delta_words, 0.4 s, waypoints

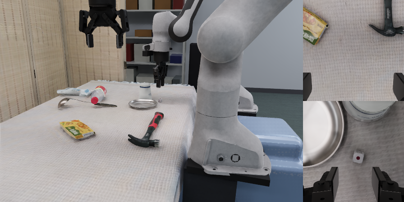R 45 273 1210, -2 100 -1, 43 2 90, 36. L -136 58 748, 0 100 0, 95 0 -30, 85. Camera 372, 0 29 96, 100 0 0

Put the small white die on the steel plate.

R right 4 down 74 away 2 tipaway 1 ccw 5 tipright 1 open 1
